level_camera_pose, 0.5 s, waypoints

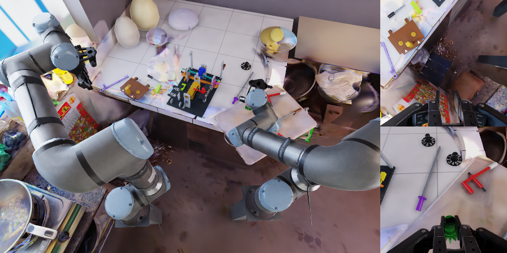R 311 937 638, 18 85 50, 94 -1 -34, 20. L -467 718 592, 0 100 0, 30 0 -95, 28. Camera 1068, -2 89 47, 100 2 0
R578734410518585550594499466020 L383679398500600500530500405028

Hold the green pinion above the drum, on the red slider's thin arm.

R589729397517591537590500457000 L383680398500600500530500405027
